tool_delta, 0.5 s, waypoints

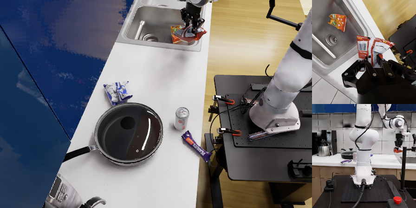R 172 743 1023, -2 100 4, 68 4 -73, 37. Camera 898, 0 80 60, 100 0 0

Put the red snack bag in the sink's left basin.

R563337545495501574501
